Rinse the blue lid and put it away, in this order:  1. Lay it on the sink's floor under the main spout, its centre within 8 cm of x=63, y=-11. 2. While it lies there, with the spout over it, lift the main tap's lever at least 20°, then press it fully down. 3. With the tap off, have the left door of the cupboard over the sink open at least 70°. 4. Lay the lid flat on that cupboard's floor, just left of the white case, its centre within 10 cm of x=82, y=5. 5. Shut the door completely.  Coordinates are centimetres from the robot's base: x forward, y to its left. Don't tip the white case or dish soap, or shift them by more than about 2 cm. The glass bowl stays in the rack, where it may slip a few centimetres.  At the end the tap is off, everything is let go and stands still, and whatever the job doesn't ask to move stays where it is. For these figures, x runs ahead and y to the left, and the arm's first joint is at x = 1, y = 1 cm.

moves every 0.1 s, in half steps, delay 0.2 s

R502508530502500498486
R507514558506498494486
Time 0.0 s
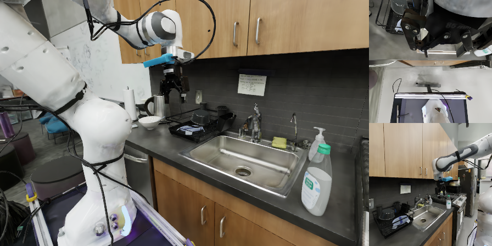C519 R485543429499598481429513569090e413458348

R507520586507498491488
R504516574506500494500
R502516582506502496500
R505514590508502493500
R508514602509502493500
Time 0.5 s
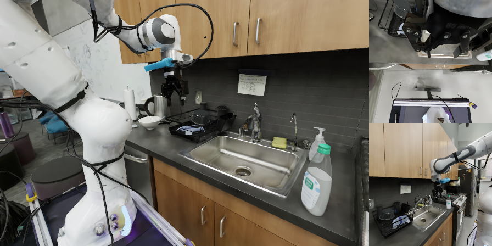C519 R486547438504599484428514568075e416457352

R504510582506502496500
R505512584506502496500
R507512590508502493500
R510514602507500491500
R508510580506500494500
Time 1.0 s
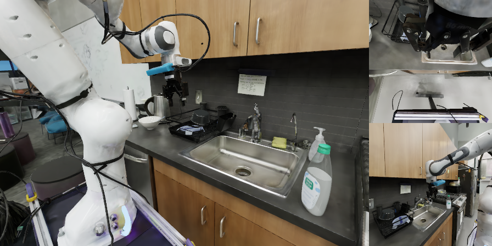C519 R487550454508599490428513568075e422455360

R510512581503500492500
R515514587505500490500
R516516599507500487500
R512512579505500492500
R513514583505500492500
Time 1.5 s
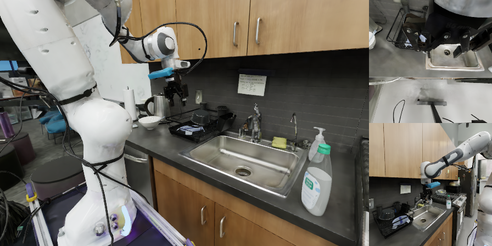C519 R488553468513599495428513568075e428454368

R515516589505500490500
R516518601507500487500
R512514579505502492500
R513516583505502492500
R515516589507500491500
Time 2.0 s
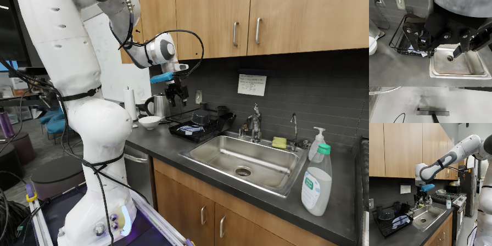C519 R489557482518598499428514568075e435454376

R516518601509500487500
R512514581505500492500
R511518585505500492500
R513518591507500491500
R514520603511500489500
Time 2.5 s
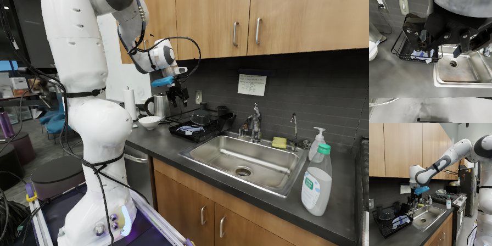C519 R490560493523597503428515567075e441456384

R511518583507500491500
R511520587507500491500
R513520593509500489500
R514522605511500487500
R511518583509502491500
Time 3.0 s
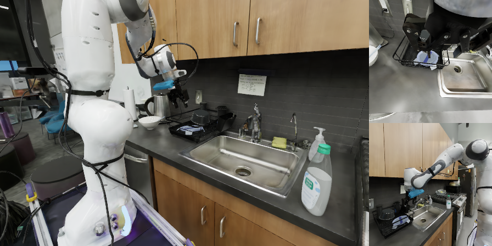C519 R492564507528596508427516567075e448459393

R511522585509502491500
R515522591509500489500
R518520599511500487500
R517518583509500489500
R516518577507500491500
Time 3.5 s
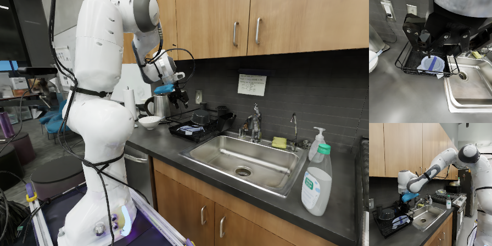C519 R493568521534593513428516567075e453464402

R517514569507502491500
R517510565507502491500
R515508559507502491500
R514508551506500494500
R513506543506500494500
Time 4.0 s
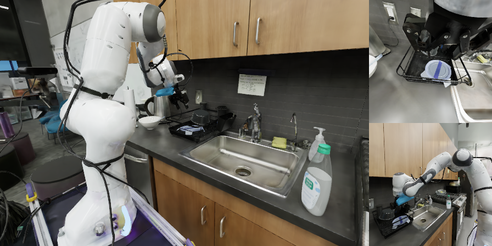C519 R494571532537591517428517567075e456470410

R513504539506502494500
R513504535506502494500
R511502535504502494500
R511502533504500494500
R512502527504502494500
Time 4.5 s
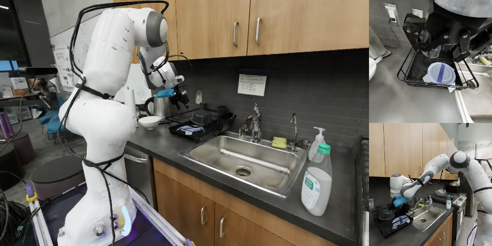C519 R494573536538591519428517567075e457472413

R512500521504502494500
R511498517
R509496513
R509496513
R509496511
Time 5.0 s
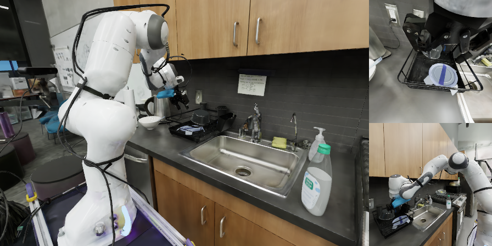C519 R494573538539590519428517567075e457474415

R507498511
R505500508
R502502504
R502500502
hold
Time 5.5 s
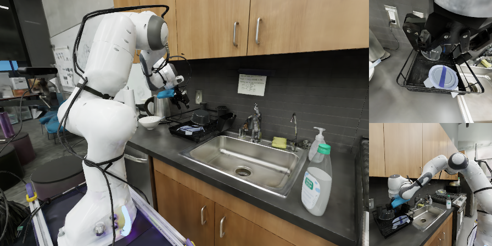C519 R495573540541589520429518568075e457474415

hold
hold
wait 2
R519522492498516506514
R539542489497530512514
R557560483495544518512
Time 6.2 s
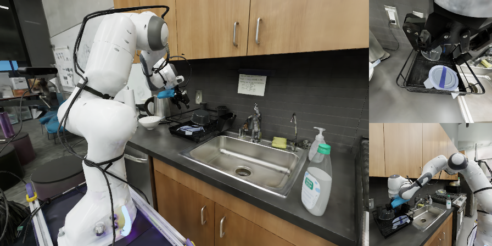C519 R497574539541589519431517570082e458476417

R563572485496550522500
R563576487496554524500
R561576487496554526500
R559574489496556526500
R559572489496556526500
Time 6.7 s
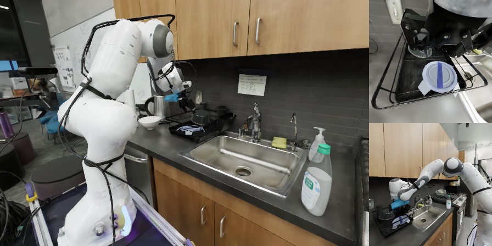C519 R510586536536593506453512588089e463483422

R538550495498540520500
R530548498497534518500
R522546498497530518500
R518546497497530518500
R512534497499522514500
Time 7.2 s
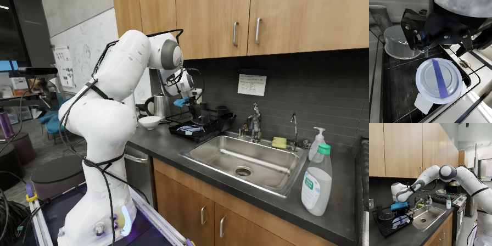C519 R519596534528596498474510596089e468492427

R504534498499514512500
R498530498499508510500
R492528499499506510500
R492524499499506508500
R492522499499506508500
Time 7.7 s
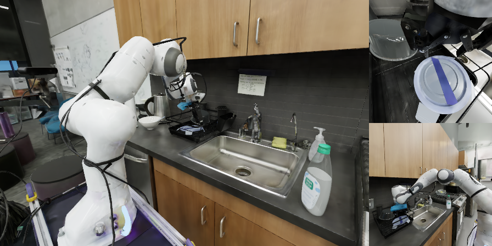C519 R521602534526597496480510597089e470497429

R492520499501504508500
R492514501501504508500
R492516501501504508500
R494516502500504506500
R494514502500504506500
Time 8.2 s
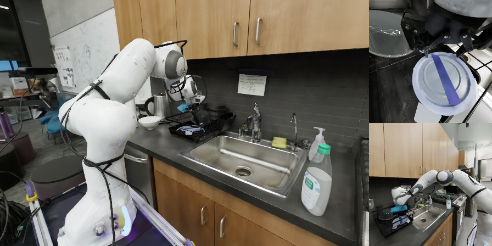C519 R520605534525597495480510598089e471499430

R494510502500504506500
R492510501500504506500
R492510501500504506500
R492510501500504506500
R492510501500502506500
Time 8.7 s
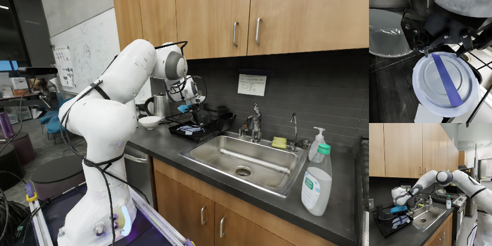C519 R521606534525597495481510598089e471500430

R492510499500502506500
R492510499
R490510499
R490510499
R490510499
R492510499
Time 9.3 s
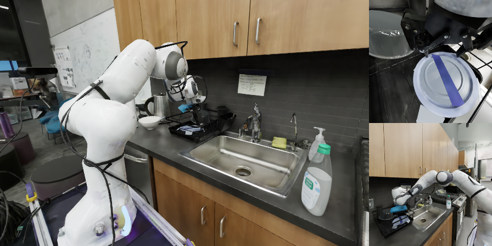C519 R521605534523597495482509598089e471500430

R492510499
R494512504498482502500
R499512510498464502500
R501512516500452502500
R508512519502444502500
R510510519502440502500
R511510515500438502500
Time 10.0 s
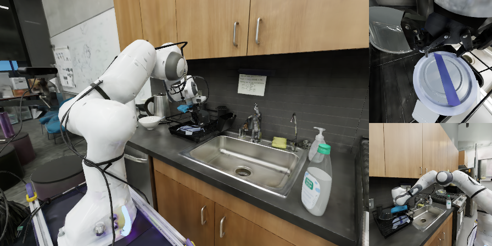C519 R520606537523597499462510592089e471500430

R509508511500438500500
R509508509500438498500
R505506508500436498500
R500506504500436498500
R498506502500436498500
